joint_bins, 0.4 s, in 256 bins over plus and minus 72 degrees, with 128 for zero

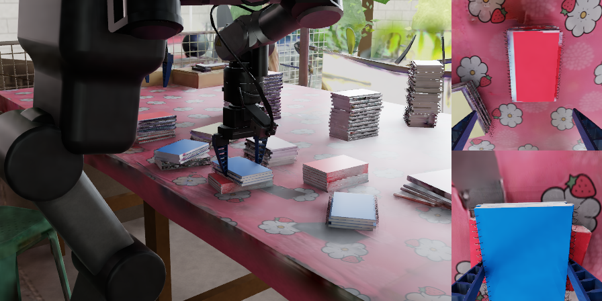R joints -90 -52 98 -119 104 -65 -84, 275 -97 42, 0 0 -100, -100 7 0, 80. L joints -89 101 -89 -109 -76 -73 62, 325 388 177, -1 1 -100, -2 100 1, 100. Camera -411 -993 411, 56 78 -28, 81 -58 0

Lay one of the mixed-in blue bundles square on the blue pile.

122 123 123 122 119 123 127 156 128 128 128 128 128 128 128 255
